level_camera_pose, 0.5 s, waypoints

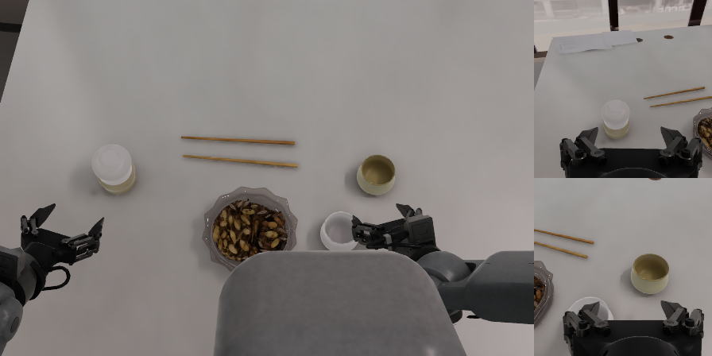R 207 1282 517, -20 71 67, 96 0 28, 89. L -322 1145 459, 23 58 78, 96 1 -28, 89. Camera 1373, 0 91 42, 100 0 0
R552820379480571567596500528089 L420786365523558578596501472089

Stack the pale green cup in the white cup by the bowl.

R559825394481571568596500527089
